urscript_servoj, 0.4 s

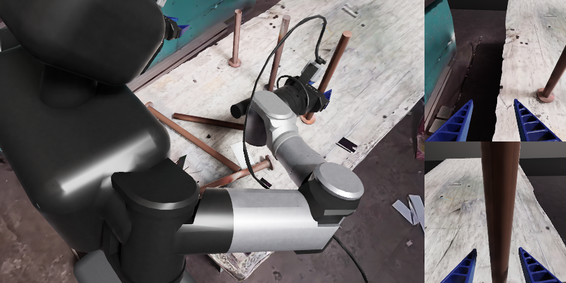R joints -69 -48 77 -103 8 69 11, 594 -131 169, 97 0 -26, 0 -100 1, 51. L joints 4 37 5 -136 6 60 55, 455 345 184, 92 13 -37, 14 -99 -1, 51. Camera -13 -351 824, 33 39 -86, 75 -66 -1
servoj([-1.2018, -0.8403, 1.3501, -1.7970, 0.1353, 1.2078, 0.1841]) # right
rq_move(130) # right
servoj([0.0728, 0.6526, 0.0839, -2.3787, 0.1071, 1.0385, 0.9563]) # left
rq_move(130) # left

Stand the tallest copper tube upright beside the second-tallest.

servoj([-1.1805, -0.8796, 1.3442, -2.0052, 0.1152, 1.3810, 0.1876]) # right
rq_move(127) # right
rq_move(126) # left
